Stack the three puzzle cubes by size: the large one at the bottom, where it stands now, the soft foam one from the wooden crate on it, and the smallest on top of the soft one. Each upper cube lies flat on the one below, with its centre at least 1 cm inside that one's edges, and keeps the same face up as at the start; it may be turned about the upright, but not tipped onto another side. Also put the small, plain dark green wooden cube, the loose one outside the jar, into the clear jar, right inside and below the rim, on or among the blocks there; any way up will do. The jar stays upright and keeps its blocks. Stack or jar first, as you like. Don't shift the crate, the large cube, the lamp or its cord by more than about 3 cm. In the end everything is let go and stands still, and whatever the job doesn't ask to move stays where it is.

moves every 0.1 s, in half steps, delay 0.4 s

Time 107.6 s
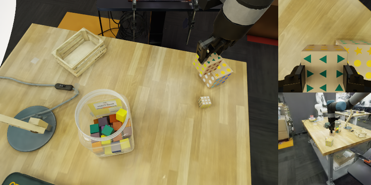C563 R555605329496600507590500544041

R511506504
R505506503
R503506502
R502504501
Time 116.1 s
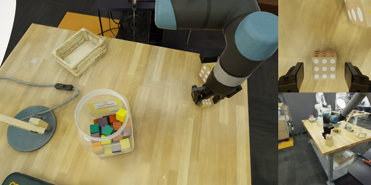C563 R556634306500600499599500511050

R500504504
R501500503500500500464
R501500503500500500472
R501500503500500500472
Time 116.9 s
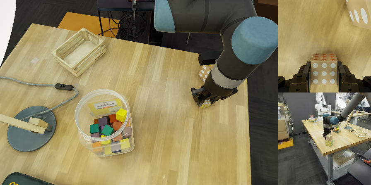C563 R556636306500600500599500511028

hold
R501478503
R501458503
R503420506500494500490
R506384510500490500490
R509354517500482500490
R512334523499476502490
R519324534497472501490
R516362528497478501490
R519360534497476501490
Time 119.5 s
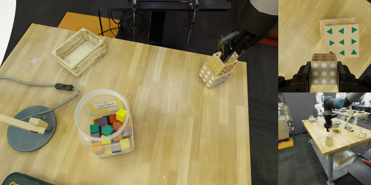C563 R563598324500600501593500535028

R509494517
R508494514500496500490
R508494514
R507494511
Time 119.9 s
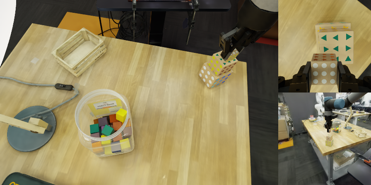C563 R565599327500600501593500537028

R507494511497496501490
R507492508
R507492508
R507492508
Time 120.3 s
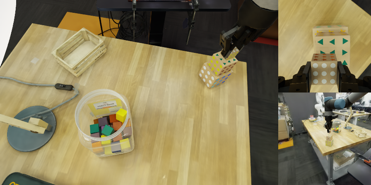C563 R565599329500600501592499538028

R505492507
R505492507
R506492506
R506492506497498501490
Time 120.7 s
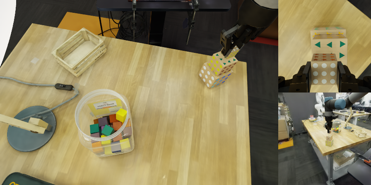C563 R566599330500600501592499539028

R506492506
R506492506
R503492506
R503492506497498501490
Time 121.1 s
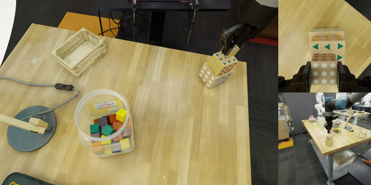C563 R566600331500600501592500540028

R502492504
R503492502
R502492501
R503490499
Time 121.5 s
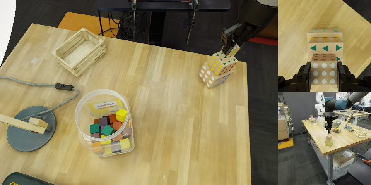C563 R567600332500600501592500540028

R503490499
R503490499
R501494498
R500496500
hold
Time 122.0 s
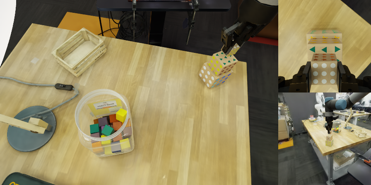C563 R567600333500600501591500541028

hold
hold
hold
hold
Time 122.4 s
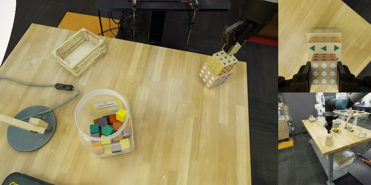C563 R567599333500600500591500541028

R501514498
R503526495
R503534495
R502538497
R501536498
R501532498
R500524500
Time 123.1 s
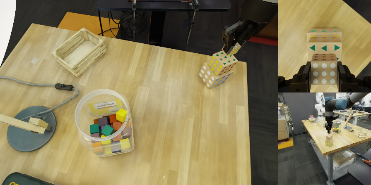C563 R567599332500600499591501541028

R502518501
R502514501503500499515
R502510501503500499515
R502508501503500499515
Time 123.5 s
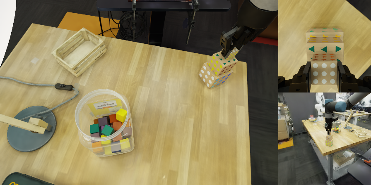C563 R567603332500600499591501541028

R502506501503500499515
R500504500500500500511
hold
hold
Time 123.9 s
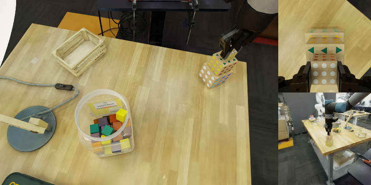C563 R567605332500600500591500541030

hold
hold
hold
hold
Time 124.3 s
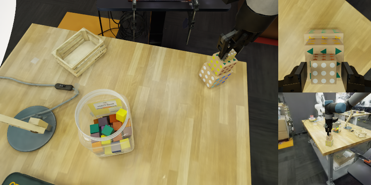C563 R567605332500600500591500541042

hold
R499482502
R500466500
R500436500500500500540
R500408500500500500540
R501382498500500500540
R501362498500500500540
R501388498500500500528
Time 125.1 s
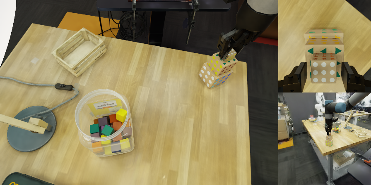C563 R567604332500600500591500541043

R501418498500500500514
R501450498
R501470498
R501482498
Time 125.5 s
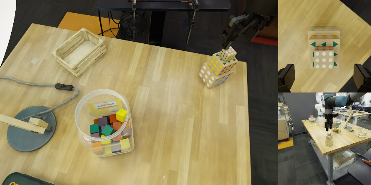C563 R567592332500600500591500541077

R501488498
R501490498
R500494500
hold
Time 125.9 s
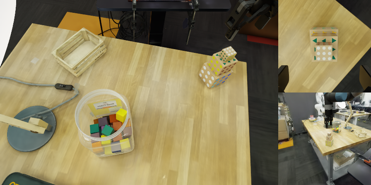C563 R567585332500600501591500541085

hold
hold
hold
hold
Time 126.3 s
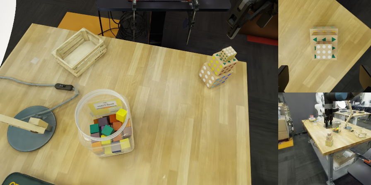C563 R568584332500600500591500541085

hold
hold
hold
hold
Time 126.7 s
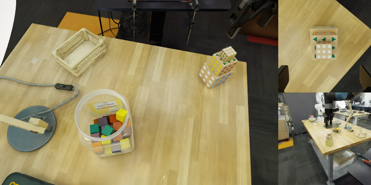C563 R568584332500600500591500541085

hold
hold
hold
hold
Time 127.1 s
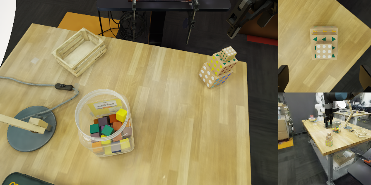C563 R568584332500600500591500541085

hold
hold
hold
hold
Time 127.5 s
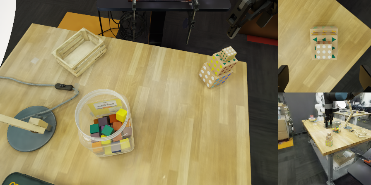C563 R568584332500600500591500541085

done
